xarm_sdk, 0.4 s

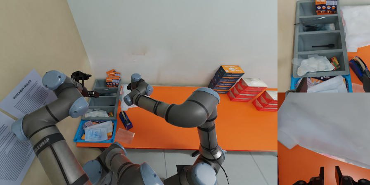R 569 80 96, 0 0 -100, 58 -82 0, 22. L 374 361 409, 46 -3 -89, -2 -100 2, 88. Camera -80 46 975, 66 1 -75, 2 -100 0
right.set_servo_cartesian([569.0, 79.7, 96.2, 179.9, 0.1, 35.2])
right.set_gripper_position(213)
left.set_servo_cartesian([373.9, 361.3, 408.6, 178.6, -27.2, -0.7])
left.set_gripper_position(849)

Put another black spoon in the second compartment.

right.set_servo_cartesian([568.1, -87.6, 81.2, 179.9, 0.1, 46.1])
right.set_gripper_position(210)
left.set_gripper_position(850)
